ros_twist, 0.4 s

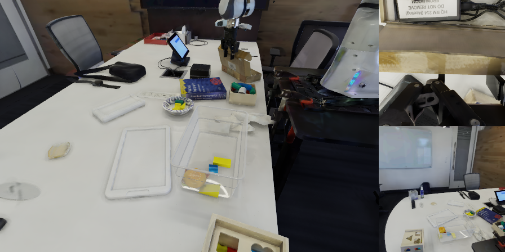R 434 -429 142, -5 0 -100, -66 75 3, 57. Camera 415 783 510, 17 -78 -60, -98 -21 0

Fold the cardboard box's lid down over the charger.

twist: {linear: {x: -0.104, y: -0.090, z: 0.002}, angular: {x: -0.01, y: 0.00, z: -0.01}}
gripper: {position: 0.057}
